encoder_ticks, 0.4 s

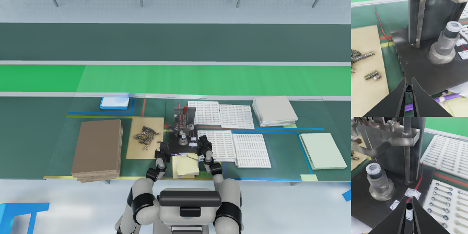R joints 35 22 -7 -144 -3 36 -17, 432 -98 113, 83 38 -41, 43 -90 1, 8. L joints 36 34 -12 -143 11 30 5, 396 103 84, 85 -27 -44, -30 -95 1, 8. Camera -93 40 1238, 53 1 -85, 1 -100 0
2443,2296,1970,415,2012,2460,1856,8,2457,2438,1910,426,2169,2394,2107,8

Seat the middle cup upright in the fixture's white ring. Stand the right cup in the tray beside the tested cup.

2303,2365,2136,605,2126,2409,1664,4,2381,2316,1727,442,2028,2445,2146,4
